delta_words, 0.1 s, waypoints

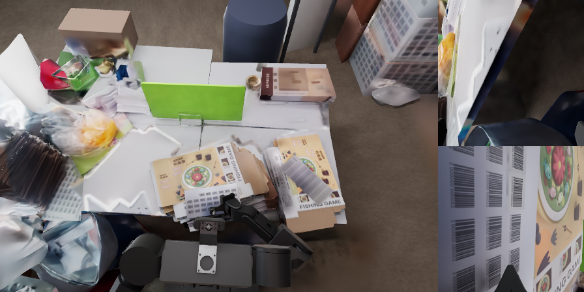R 24 1277 459, -41 62 67, -12 -76 64, 0. L -385 1358 224, -13 41 90, 40 85 -33, 98. Camera 1410, 1 86 51, 100 -1 0

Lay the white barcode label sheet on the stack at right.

R right 2 up 23 near 42 tipaway 11 cw 1 open 11 L near 2 tipaway 0 open 1
